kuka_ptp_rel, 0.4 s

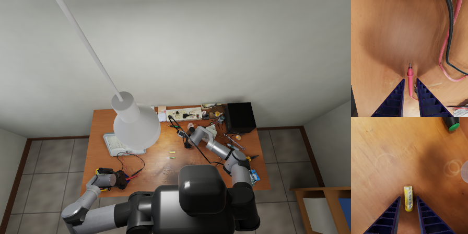R joints -53 -23 50 -76 -47 76 -95, 413 -36 20, 15 22 -96, 84 -54 1, 31. L joints 25 85 -16 -107 90 38 -20, 165 410 17, 7 -20 -98, 94 34 0, 24. Camera 61 51 1336, 40 0 -92, -4 -100 -2

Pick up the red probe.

R: PTP_REL {A1 0.15, A2 0.05, A3 0.09, A4 0.32, A5 0.06, A6 -0.44, A7 -0.69}
R: GRIP(0.0)
L: PTP_REL {A1 -0.57, A2 -0.53, A3 -0.47, A4 0.31, A5 -0.61, A6 0.12, A7 -0.18}
L: GRIP(0.0)
